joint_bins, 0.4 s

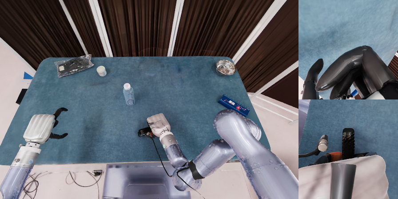R joints 77 -107 -1 -105 -13 90 -43, 339 -23 50, -3 36 -93, 97 25 7, 26, tips 2 94 117, -10 118 147, -15 76 83, -32 81 78, -49 78 72. L joints -17 -71 2 -96 79 85 15, 350 358 149, 40 -44 -80, 89 -2 46, 95, tips 10 70 139, 22 153 144, 24 81 83, 41 86 74, 58 82 68. Camera 146 -1 725, 48 -2 -88, -3 -100 1

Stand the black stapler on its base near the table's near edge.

125 120 123 139 123 126 131 0 128 128 128 128 128 128 128 128 128 128 128 128 128 128 128 128 128 128 128 128 128 128 255 128 128 128 128 128 128 128 128 128 128 128 128 128 128 128
